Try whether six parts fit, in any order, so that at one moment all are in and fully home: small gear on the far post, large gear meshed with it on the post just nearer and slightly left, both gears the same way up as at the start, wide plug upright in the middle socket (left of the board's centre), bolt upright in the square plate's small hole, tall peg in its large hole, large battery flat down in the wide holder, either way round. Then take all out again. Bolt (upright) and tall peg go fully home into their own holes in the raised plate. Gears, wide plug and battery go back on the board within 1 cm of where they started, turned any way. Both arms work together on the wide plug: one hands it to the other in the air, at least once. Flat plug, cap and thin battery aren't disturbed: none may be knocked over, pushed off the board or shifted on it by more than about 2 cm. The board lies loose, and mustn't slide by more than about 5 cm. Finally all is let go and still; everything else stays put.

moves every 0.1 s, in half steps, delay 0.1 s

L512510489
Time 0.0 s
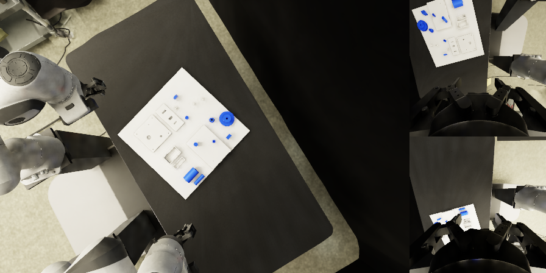C588 R474720184501600501415501447085e374635120 L410720285501600498415500448085e308636227

L524518478500498500500
L543530464500494500500
L550536461500494500500
L550536461500496500500
L548534460500494500500
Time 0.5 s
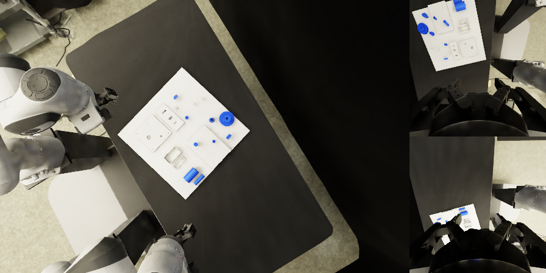C588 R474720184501600501415501447085e374635120 L418726278501600498416500445085e312634229

L548532460500494500500
L551534457500494500500
L532522473
L532522473
L539524471498496499500
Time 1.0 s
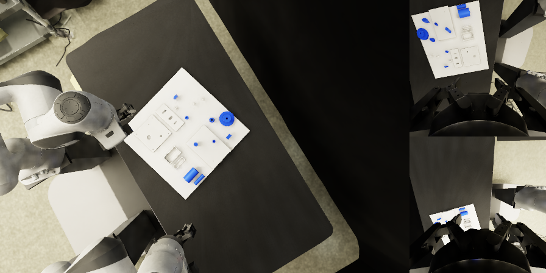C588 R474720184501600501415501447085e374635120 L429734269501600498419500442085e322630233

L555538455500494500500
L536528471
L531520475500496500500
L536522471500494500500
L553538456
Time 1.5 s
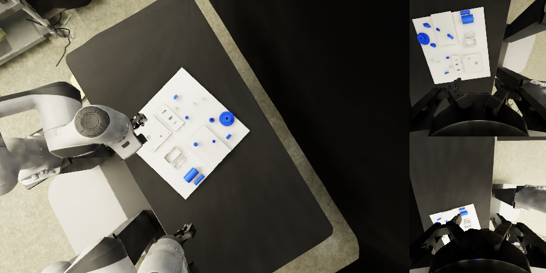C588 R474720184501600501415501447085e374635120 L438740261501600499421500439085e331628236

L537528470
L532520478500496500500
L536522471501494498500
L552538455500494500500
L536530471
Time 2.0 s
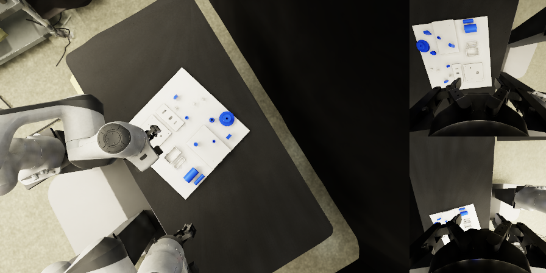C588 R474720184501600501415501447085e374635120 L448748252501600498423500436085e343628239

L532520481502496501500
L538522472
L552538455500496500500
L536530471
L532522481500496500500
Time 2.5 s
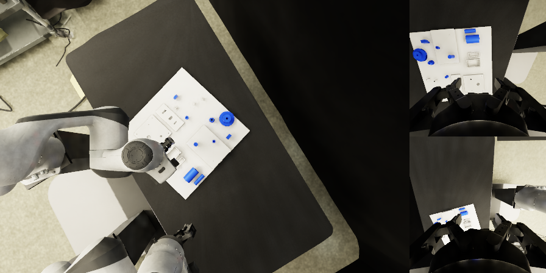C588 R474720184501600501415501447085e374635120 L458755243501600498426499433085e358630244

L536524471503494499500
L552540455502494501500
L535530473
L532522481500496500500
L535524473
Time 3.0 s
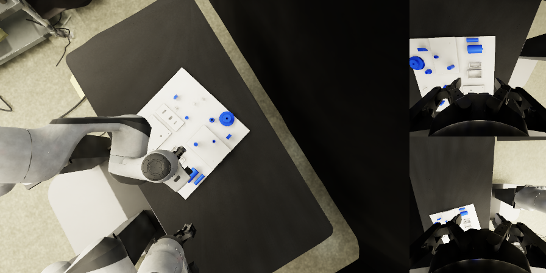C588 R474720184501600501415501447085e374635120 L467762236500600498428499430085e370634248

L549544456500496500500
L535534473
L533528483
L531528480503498499500
L537542467
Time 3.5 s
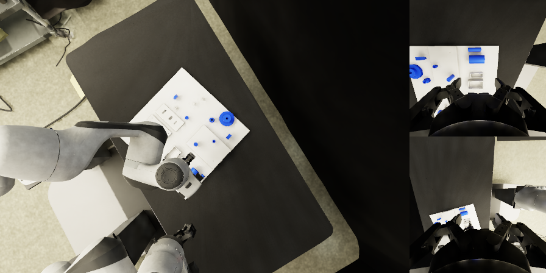C588 R474720184501600501415501447085e374635120 L476770229501600499430499428085e380639250

L532538473
L523524491
L514520493
L508524491
L509522494
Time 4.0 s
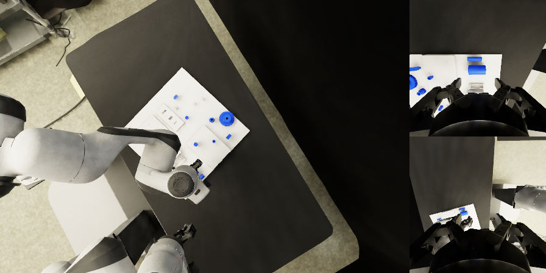C588 R474720184501600501415501447085e374635120 L481778224500600499430499428085e389645249

L509516497
L508514496
L506514494
L508514496
L507512497
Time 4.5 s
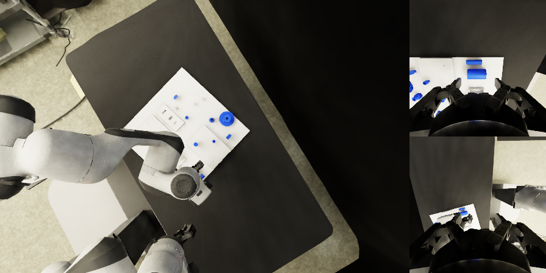C588 R474720184501600501415501447085e374635120 L483781223500600499431499428085e392648249

L506508499
hold
hold
hold
hold
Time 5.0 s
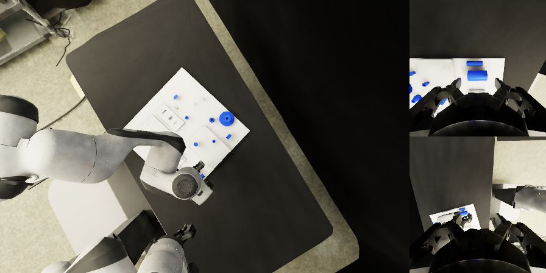C588 R474720184501600501415501447085e374635120 L483782223500600499431500428085e394649249

hold
L503516499500498500500
L506530499500496500500
L507528497
L506516499
L502500501501500498460
L499500502500500500460
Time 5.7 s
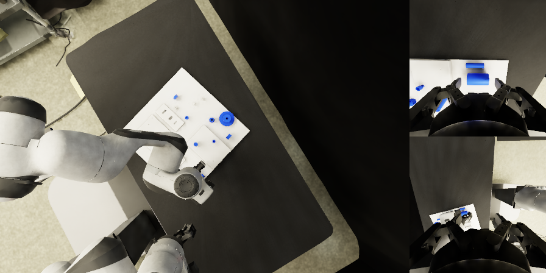C588 R474720184501600501415501447085e374635120 L484787222501600499432500427083e396651249

L498500499500500500460
L500498500500500500460
L500498500500500500460
L500498500500500500460
L497500501500500500460
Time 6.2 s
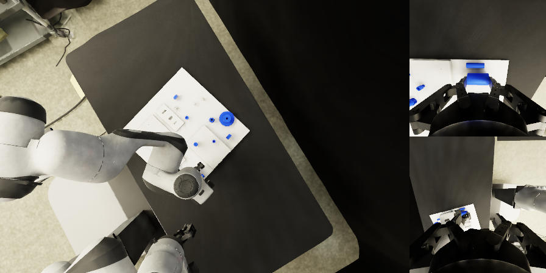C588 R474720184501600501415501447085e374635120 L484787222501600499432500427054e396651249

L498500499500500500460
L499482502
L499462502
L478454522
L457460539
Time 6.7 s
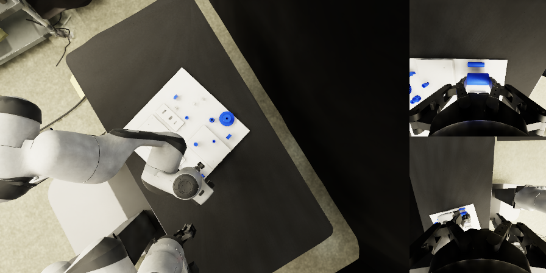C588 R474720184501600501415501447085e374635120 L484783223501600500432501427054e393649249

L455474545
L457486543
L458496537
L458504537
L469500532
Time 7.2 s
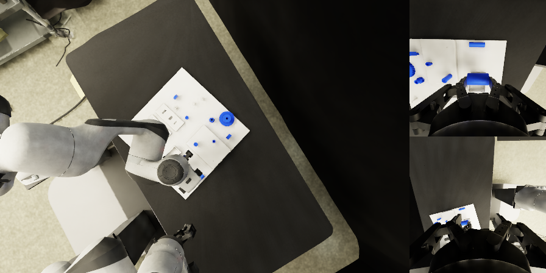C588 R474720184501600501415501447085e374635120 L473778234501600500432500427054e384641251

L486498514
L488502511
L488508511
L483512515
L488508514
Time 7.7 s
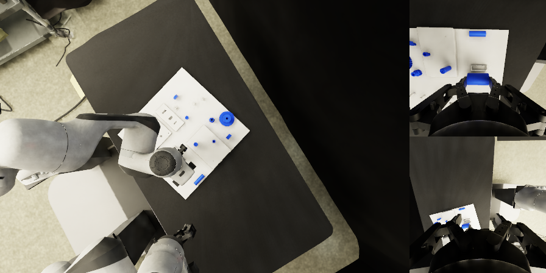C588 R474720184501600501415501447085e374635120 L468779239501600499432500427054e381640252

L492504509
L492504509
L491504511
L489506509
L494502506
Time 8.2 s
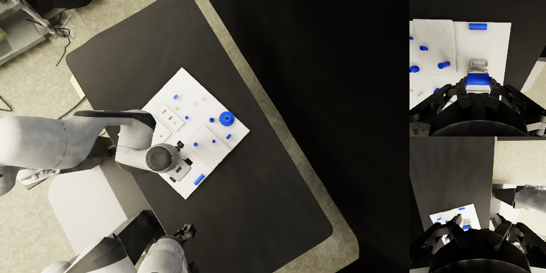C588 R474720184501600501415501447085e374635120 L466781242501600499432500427054e380639252

hold
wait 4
L500506500
L500512500
L501516498
L503516499
